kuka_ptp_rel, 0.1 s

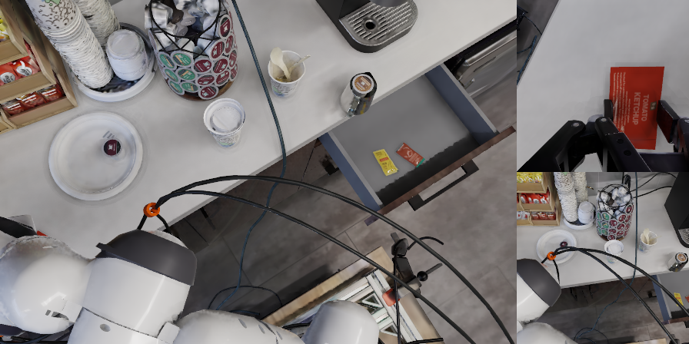R joints 39 41 2 -99 -3 141 99, 508 431 11, 0 0 -100, 84 55 0, 46. Camera 163 25 1086, 23 -13 -96, -49 -87 0

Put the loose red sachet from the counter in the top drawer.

PTP_REL {A1 -0.04, A2 -1.72, A3 0.07, A4 -0.37, A5 0.09, A6 -1.39, A7 -0.05}
GRIP(6.0)
